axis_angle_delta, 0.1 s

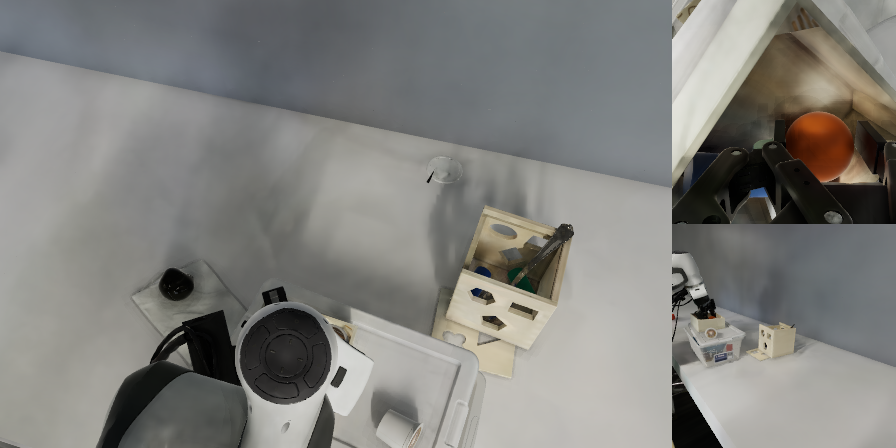R 405 146 151, 36 19 -91, 75 53 40, 55. Camera 146 -2 869, 53 16 -83, 28 -96 -1

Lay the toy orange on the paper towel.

gripper: 1.5
